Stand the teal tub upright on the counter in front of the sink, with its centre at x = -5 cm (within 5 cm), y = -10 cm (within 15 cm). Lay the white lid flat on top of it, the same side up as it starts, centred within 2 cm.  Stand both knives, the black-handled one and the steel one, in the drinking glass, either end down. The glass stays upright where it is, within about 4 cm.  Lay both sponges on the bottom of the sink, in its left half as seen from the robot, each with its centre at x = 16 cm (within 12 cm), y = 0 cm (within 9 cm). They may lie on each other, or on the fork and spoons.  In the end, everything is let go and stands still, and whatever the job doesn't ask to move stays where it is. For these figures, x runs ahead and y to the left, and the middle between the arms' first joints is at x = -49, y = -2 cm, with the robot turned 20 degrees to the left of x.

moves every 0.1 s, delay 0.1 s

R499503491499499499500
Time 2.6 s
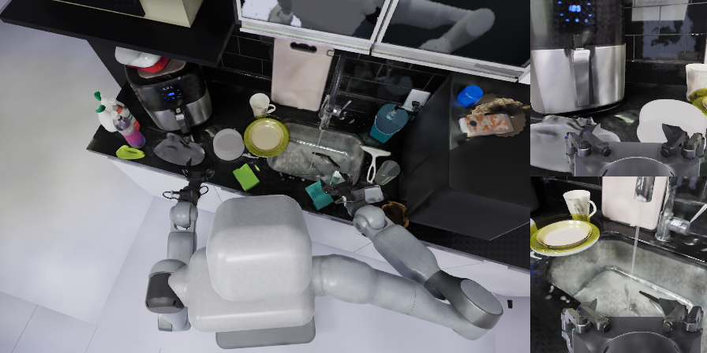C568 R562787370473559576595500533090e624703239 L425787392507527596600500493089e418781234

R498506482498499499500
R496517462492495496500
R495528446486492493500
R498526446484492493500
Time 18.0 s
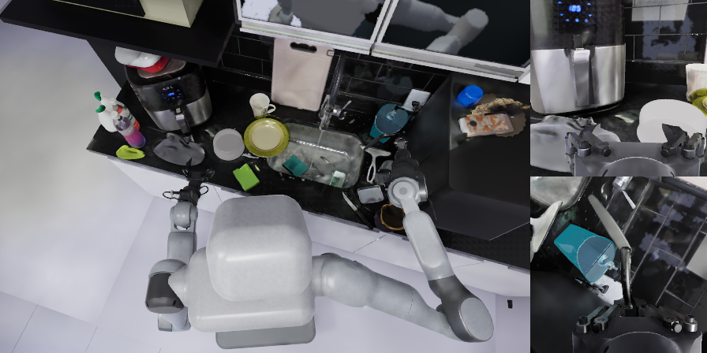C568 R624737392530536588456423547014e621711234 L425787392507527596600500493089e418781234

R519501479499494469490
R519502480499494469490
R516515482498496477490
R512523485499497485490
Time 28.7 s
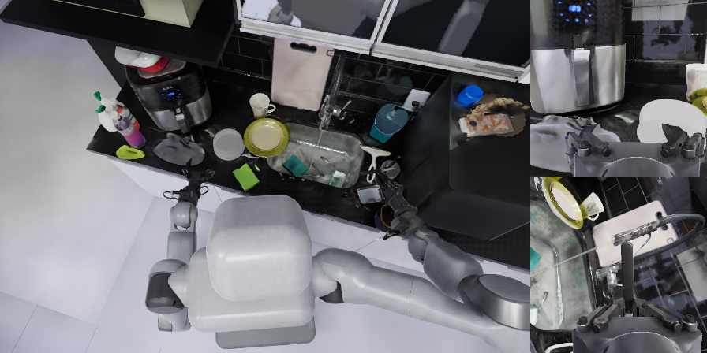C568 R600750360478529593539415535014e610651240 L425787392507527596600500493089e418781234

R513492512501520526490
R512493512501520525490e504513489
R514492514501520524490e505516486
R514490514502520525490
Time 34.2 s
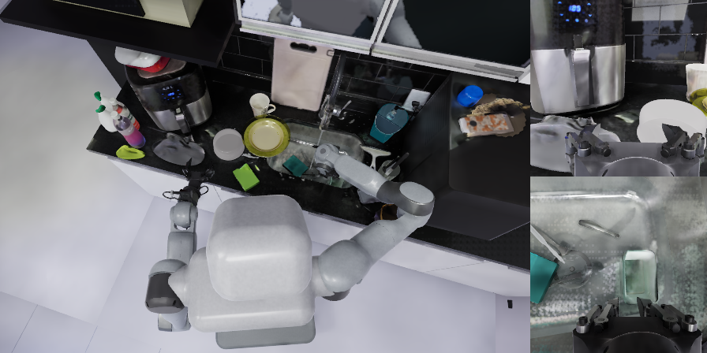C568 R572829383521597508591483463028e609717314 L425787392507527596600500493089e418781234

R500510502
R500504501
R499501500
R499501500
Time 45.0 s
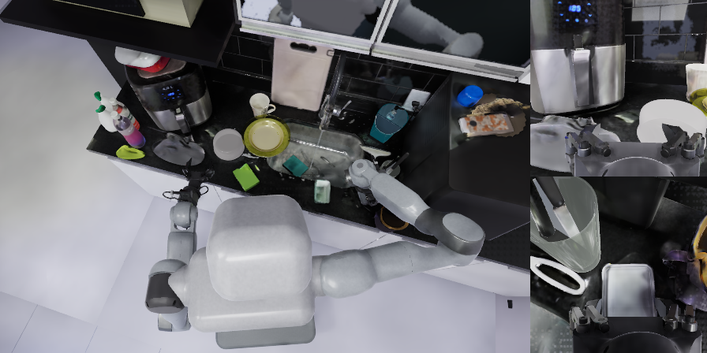C568 R610807354539592505517498401077e625699283 L425787392507527596600500493089e418781234

R498492505
R500497503
R500497503
R500497504
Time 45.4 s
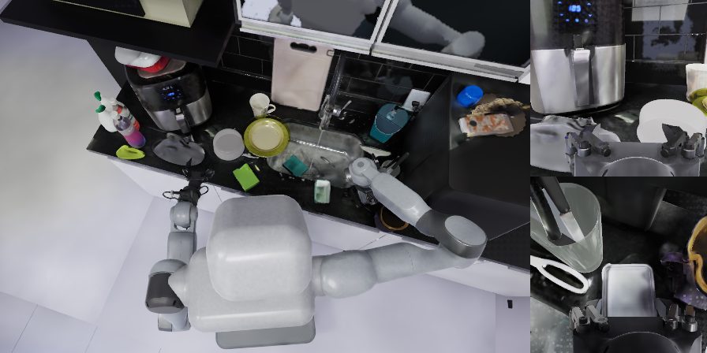C568 R610805354538592506517499401077e626699281 L425787392507527596600500493089e418781234

R500497504
R500498503
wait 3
R495496500501498500490
R491492500501496500490
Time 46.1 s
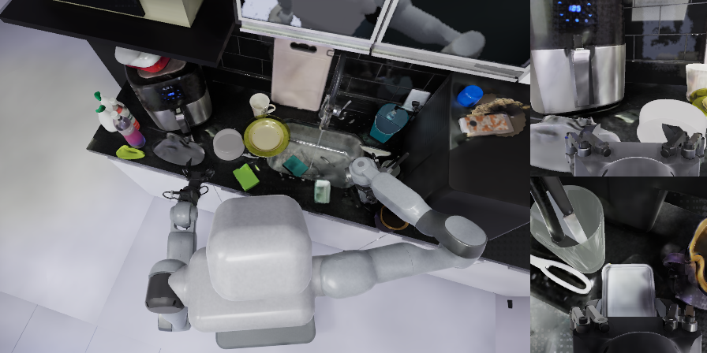C568 R610804355539592507518500402077e626699281 L425787392507527596600500493089e418781234

R472487500501487503490
R457483501502478504490
R449483501503474505490
R448485501503472505490
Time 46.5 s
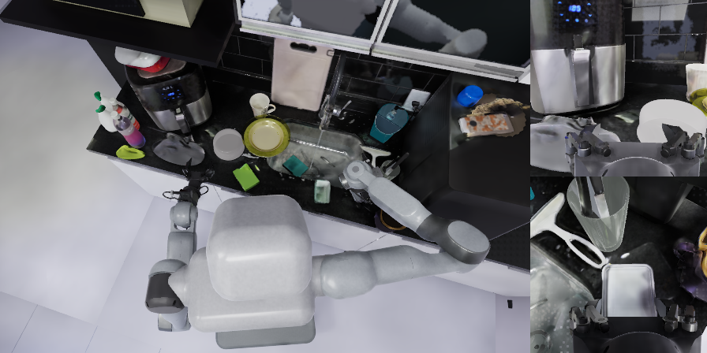C568 R595799356531593519544503410077e626699278 L425787392507527596600500493089e418781234

R449487501503471503490
R450488500502470502490
R451490499501469501490
R454491500502470500490
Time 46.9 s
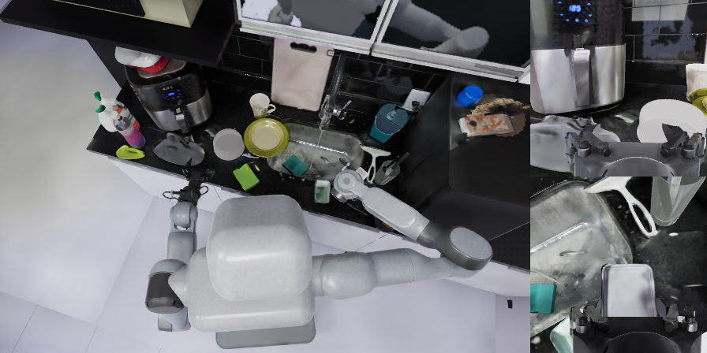C568 R575794357517593532578507438077e627700275 L425787392507527596600500493089e418781234

R457494499501469498490
R459496498501468496490
R468502498501472495490
R475508495500476495490
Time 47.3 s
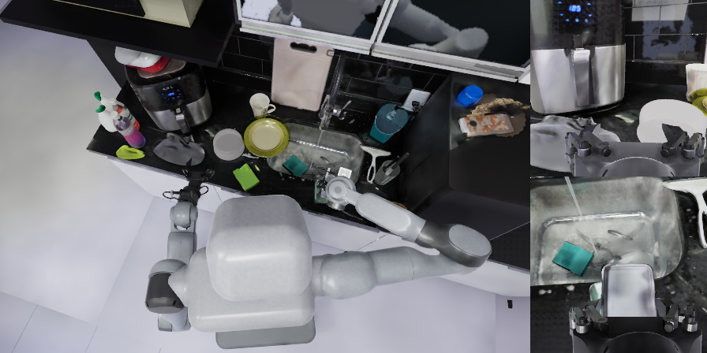C568 R559792358506592539597503478077e626699278 L425787392507527596600500493089e418781234

R487515494499486497490
R494518495499495499490
R499517496
R500514497
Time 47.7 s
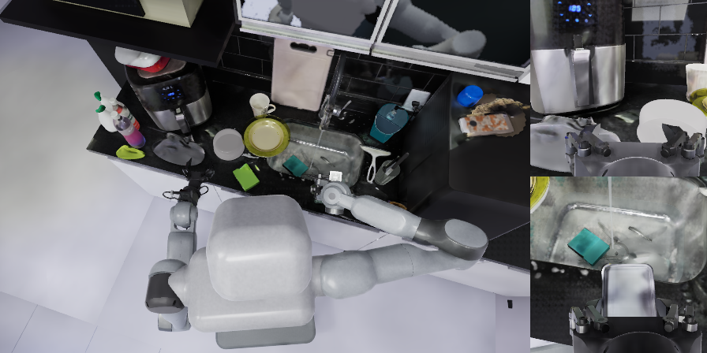C568 R556797357504592540600500490077e626699281 L425787392507527596600500493089e418781234

R500509497
R500505497
R499502498
R499502498
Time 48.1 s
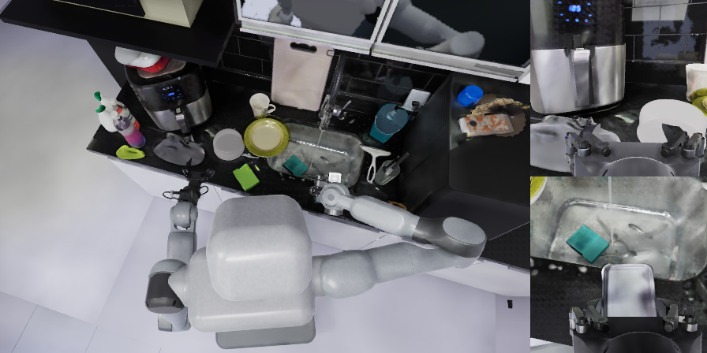C568 R556798357504592540600500490077e625699282 L425787392507527596600500493089e418781234

R500502498
R500502498
hold
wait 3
R500500500500500500514
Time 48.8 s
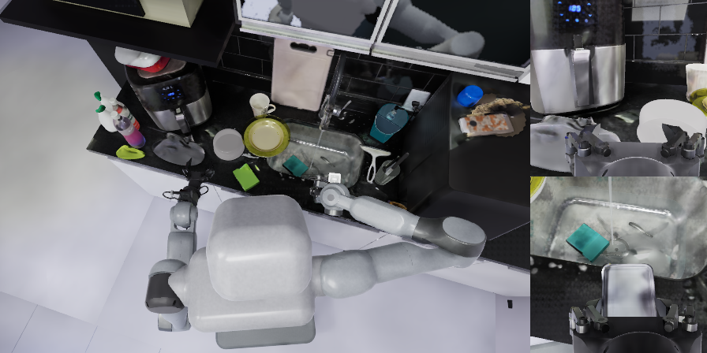C568 R556799357504592539600500490077e625699282 L425787392507527596600500493089e418781234

R500500500500500500513
R500500500500500500512
hold
hold
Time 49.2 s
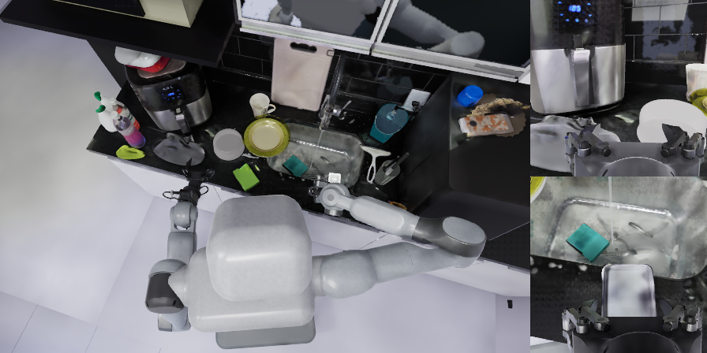C568 R556799357504592539600500490089e626699281 L425787392507527596600500493089e418781234

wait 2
R500490498
R500481496
R487479500501497500500
R477483503500494500500
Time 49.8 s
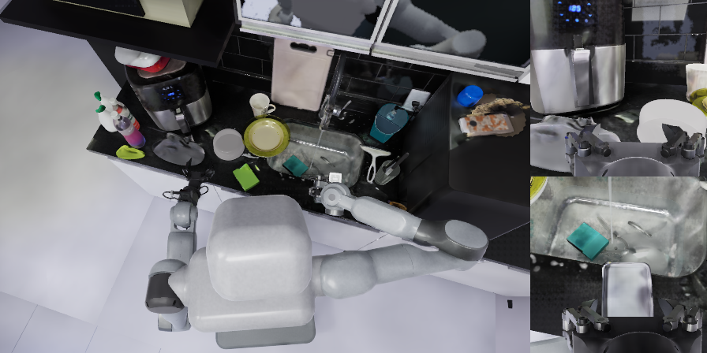C568 R555794355504592538600500491089e625698283 L425787392507527596600500493089e418781234

R457489505500489500500
R444493509500485500500
R435499508500483500500
R435501510500483500500
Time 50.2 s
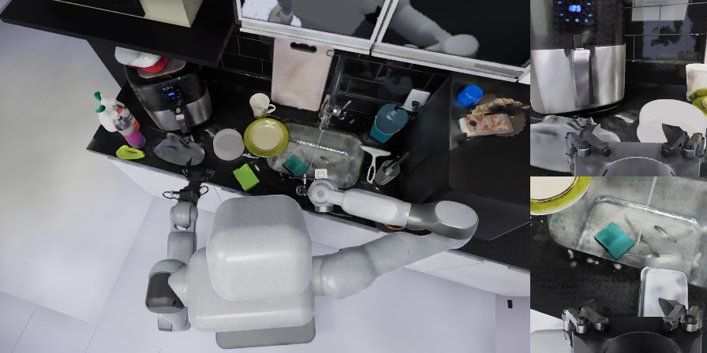C568 R536792358497592538600500508089e619695300 L425787392507527596600500493089e418781234

R434503508500482500500
R434503509501483500500
R433505509501484500500
R433506509501484500500
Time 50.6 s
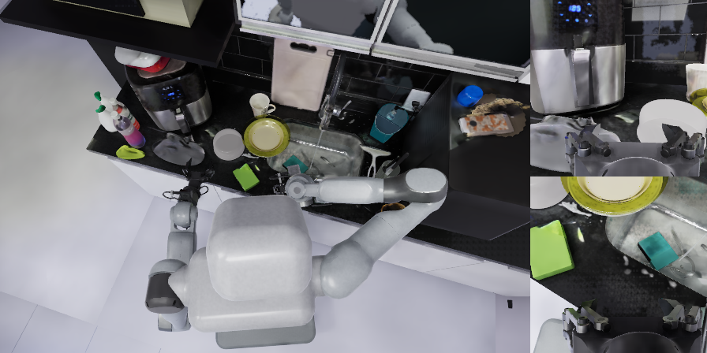C568 R510794362488592537595501530089e603693322 L425787392507527596600500493089e418781234

R433507509501484500500
R434507509501484500500
R442508509501487500500
R451509509501490500500
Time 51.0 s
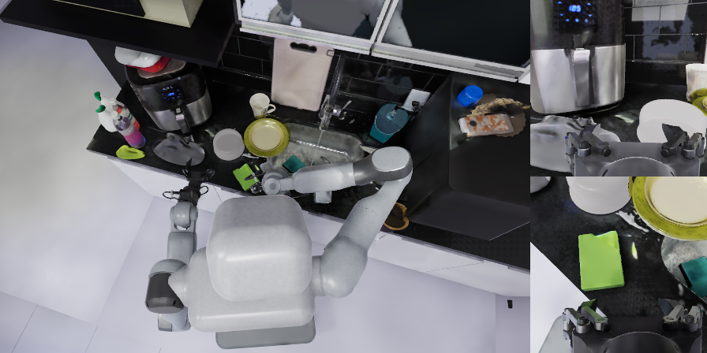C568 R489796365481592535588500547089e588693336 L425787392507527596600500493089e418781234

R469508507501495500500
R483506505
R493503502
R497500501
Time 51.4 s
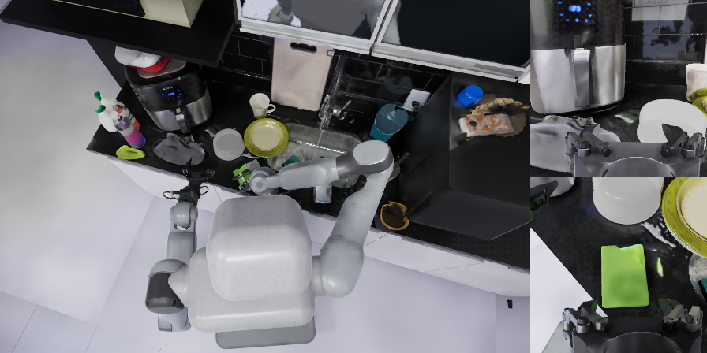C568 R478800368480592534585500552089e578695342 L425787392507527596600500493089e418781234

R498498500
R498498501
hold
hold
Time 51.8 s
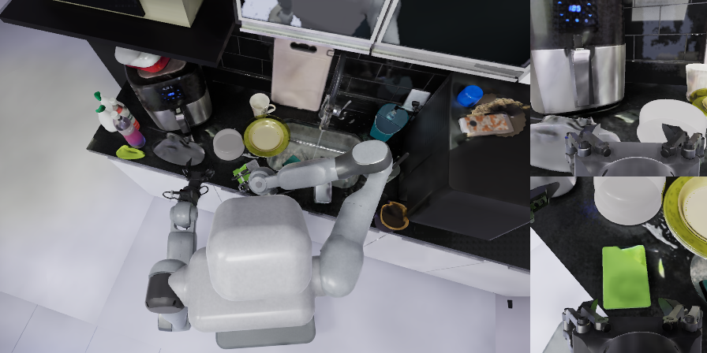C568 R478799368479592534585500552089e577696343 L425787392507527596600500493089e418781234

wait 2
R494509509500498500500
R488518519500496500500
R488525521
R489528518
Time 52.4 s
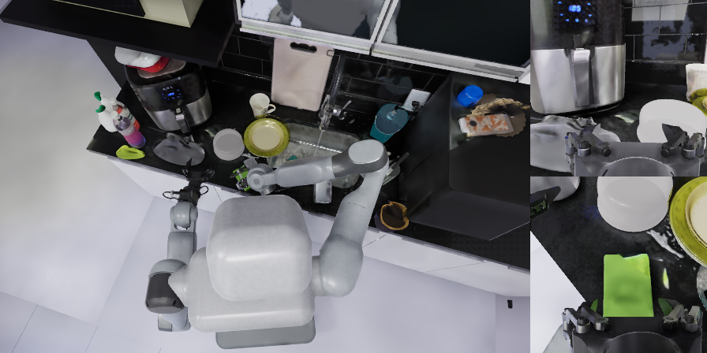C568 R474804375478591534584500555089e574698344 L425787392507527596600500493089e418781234

R492522511
R495516506
R497509503
R499507501
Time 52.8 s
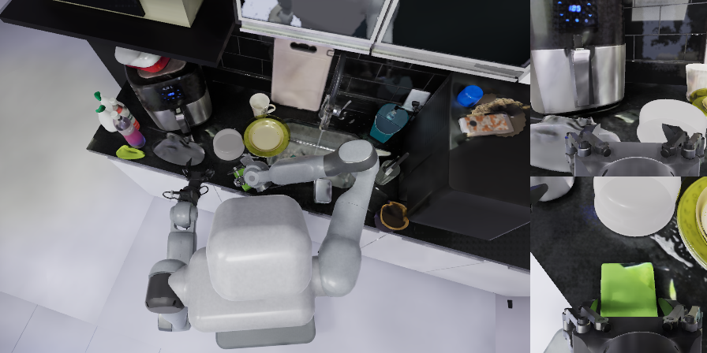C568 R471810378478591534584500555089e570701346 L425787392507527596600500493089e418781234

R501504500499499499460
R502503499499500499460
R501502500500500500460
R501502500500500500460
